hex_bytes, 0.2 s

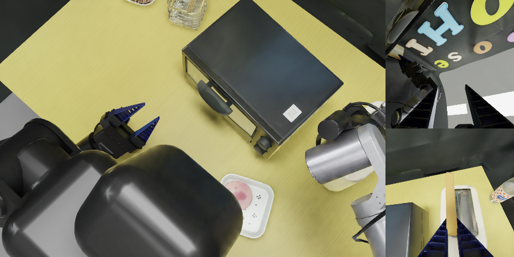R 402 898 264, 54 71 45, 63 2 -78, 15. L -101 925 299, 77 -46 44, -64 -59 50, 48. Camera 1178, 0 96 27, 100 0 0

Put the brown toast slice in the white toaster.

80B8248387E98217F7FFF8008008008008008008A0
